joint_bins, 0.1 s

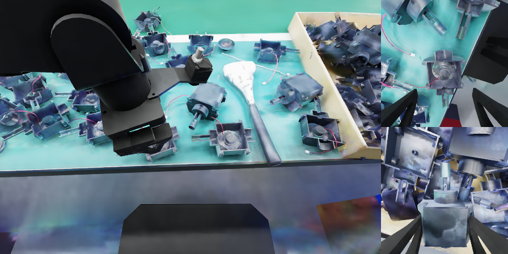R joints -90 102 91 -121 -89 -2 74, 380 -441 73, 25 7 -96, 30 -95 1, 59. L joints 108 -33 -107 141 105 33 -66, 358 95 75, 2 -7 -100, -94 -34 1, 75. Torso joints 180. Base. Camera 219 27 316, 51 -1 -86, 0 -100 0

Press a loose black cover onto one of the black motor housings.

128 128 125 128 126 128 132 125 131 123 128 126 128 119 125 193 128 128 128 128
